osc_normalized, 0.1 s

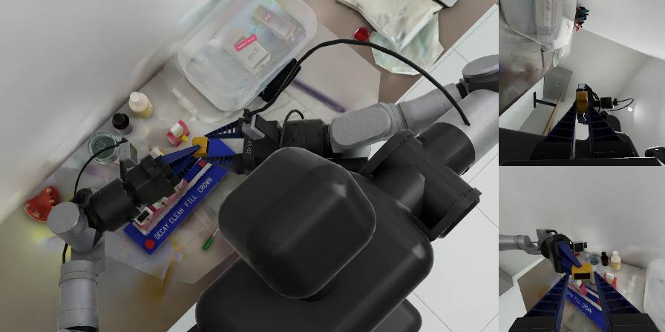R 308 -61 234, 69 69 -21, 65 -72 -26, 49. L 318 -41 232, -11 -99 0, 33 -4 94, 20. Camera 55 67 1439, 14 -13 -98, -69 -72 0

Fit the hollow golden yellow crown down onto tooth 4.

[-0.052, -0.055, 0.020, 0.000, 0.000, 0.000, 0.04, 0.000, 0.000, 0.000, 0.000, 0.000, 0.000, 1.00]
